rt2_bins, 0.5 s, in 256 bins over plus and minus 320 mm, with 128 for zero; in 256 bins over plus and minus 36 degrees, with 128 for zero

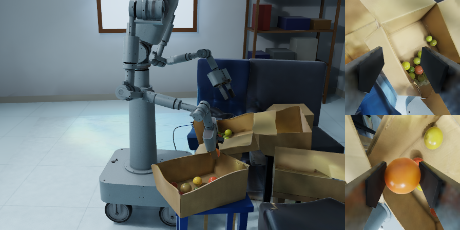R 424 -414 223, 21 32 -93, -11 -93 -34, 46. L 501 68 381, 48 -41 -78, -64 -77 1, 57. Base. Head -24 71. Camera 390 -2062 1027, -11 93 -34, 99 11 0

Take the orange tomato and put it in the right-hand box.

0 121 92 90 88 142 111 127 130 156 131 151 160 225 95 128 128 128 128 128
